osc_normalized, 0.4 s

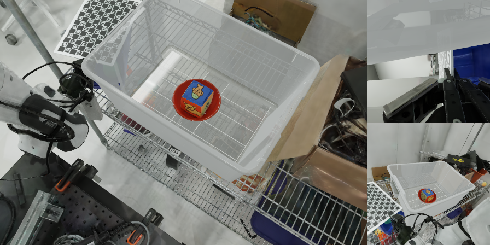R 625 303 150, 97 24 -3, -4 5 -100, 4. Camera 327 -255 903, 34 24 -91, 58 -81 0

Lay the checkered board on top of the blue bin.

[-0.003, 0.000, -0.056, 0.004, -0.004, 0.023, 0.99]
